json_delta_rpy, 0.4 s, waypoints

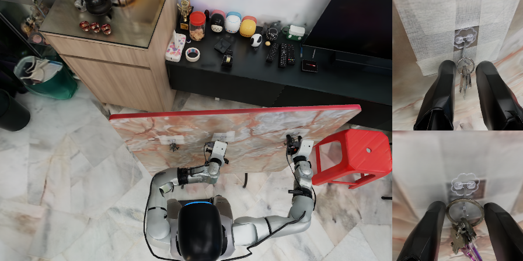R 349 -421 480, 92 -10 -38, -12 -99 -2, 33. L 347 -109 470, 81 -31 -49, -36 -93 0, 17. Camera 53 17 1440, 35 -2 -94, -5 -100 0

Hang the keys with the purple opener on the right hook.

{"right": {"position": {"x": -0.8, "y": 0.6, "z": -2.6}, "rotation": {"roll": -0.3, "pitch": 0.7, "yaw": -0.3}, "grip": 0.31}, "left": {"position": {"x": 1.0, "y": -1.8, "z": 1.1}, "rotation": {"roll": -0.1, "pitch": -0.4, "yaw": -0.1}, "grip": 0.02}}
